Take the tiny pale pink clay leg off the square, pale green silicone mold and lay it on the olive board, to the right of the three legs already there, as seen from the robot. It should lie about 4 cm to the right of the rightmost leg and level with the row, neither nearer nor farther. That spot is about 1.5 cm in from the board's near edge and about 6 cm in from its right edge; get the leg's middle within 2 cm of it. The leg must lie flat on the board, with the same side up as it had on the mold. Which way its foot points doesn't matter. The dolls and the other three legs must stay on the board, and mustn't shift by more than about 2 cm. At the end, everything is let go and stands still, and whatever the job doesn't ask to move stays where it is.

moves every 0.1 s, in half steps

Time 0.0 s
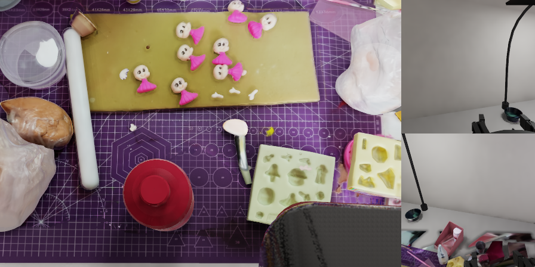C579 R604633324482559578597498524062e599620227 L445632332530525592595498469062e449624213

R490502501498498501500e500500503
R459510503494488499500e499498508
R416522502489476499500e497498518
R384530495486466499500e493496526
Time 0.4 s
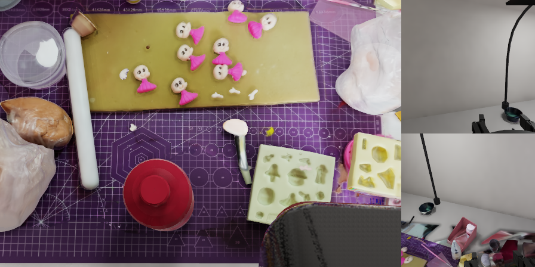C579 R591636323473564572593499536062e598620230 L445632332530525592595498469062e449624213

R360538482482458497500e493494532
R343546465476452494500e491492539
R343550446473448486500e489490546
R355554426473446481500e486488548
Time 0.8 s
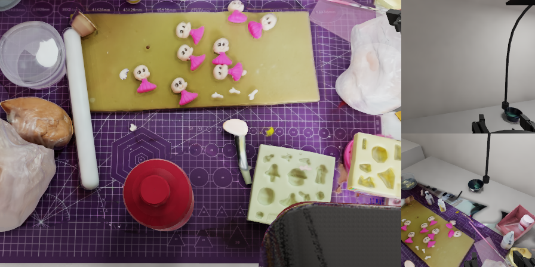C579 R559647314457578546575503566062e597618238 L445632332530525592595498469062e449624213

R377556410474444475500e484486547
R405558399474446469500e483484548
R435554398478448464500e480482548
R468550402481452461500e479482544
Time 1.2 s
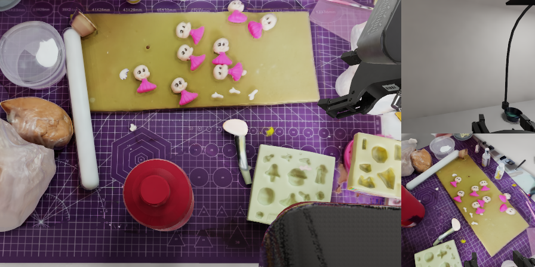C579 R542659292466593514544503590062e593615248 L445632332530525592595498469062e449624213

R493544414487456459500e479482541
R513536429489462459500e481482537
R525526445493468464500e482482531
R529518463497474469500e484486524
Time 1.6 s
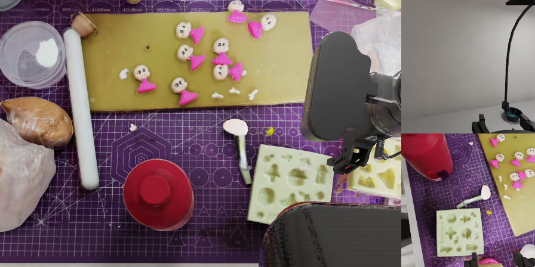C579 R545666278491600501520501598062e590612254 L445632332530525592595498469062e449624213

R525512477498480476500e487490519
R515506490500488487500e492494512
R506502498501496494500e498498504
hold
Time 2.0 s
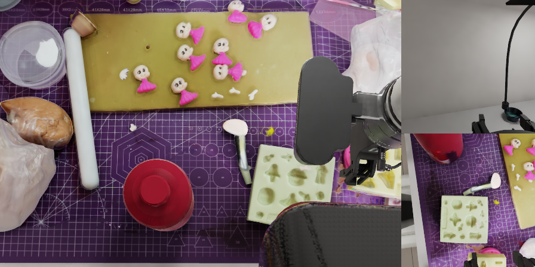C579 R548668275500600500513500599062e588610257 L445632332530525592595498469062e449624213

hold
hold
hold
R477516491500494500460
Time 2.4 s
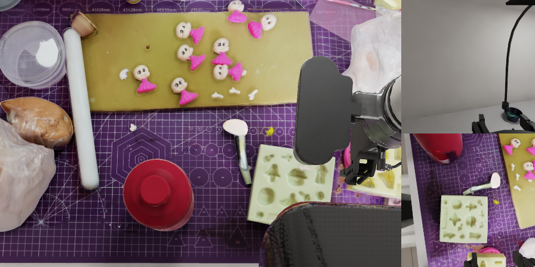C579 R547668275501600500512500599056e588610257 L445632332530525592595498469062e449624213

R452532483500490500460
R445532481500488503471
R464536488500492503490e502488514
R481542495e517482517
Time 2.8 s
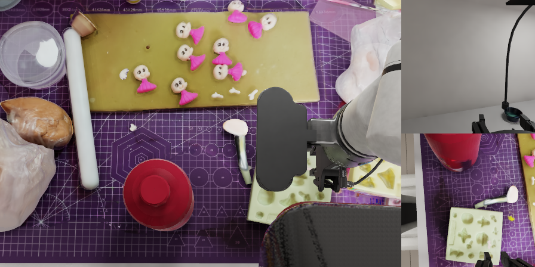C579 R539676272500600499506501600021e585611257 L445632332530525592595498469062e449624213

R494536502
R494528499500498500500
R493524498
R493520498e506488510
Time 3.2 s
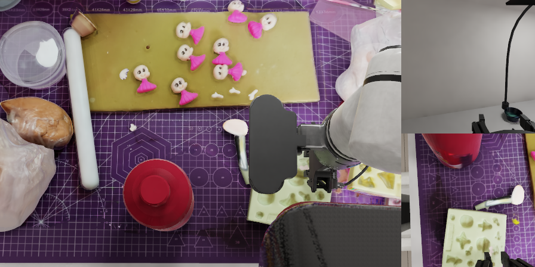C579 R537682272500600499505501600021e586610257 L445632332530525592595498469062e449624213

R495514497e508484516
R500510503
R500512503
R501514502
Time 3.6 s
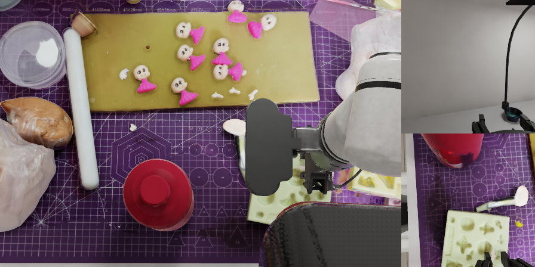C579 R537685272500600500505500600021e587609259 L445632332530525592595498469062e449624213

R499514498e506490508
R499510498e506486513
R501502504
hold
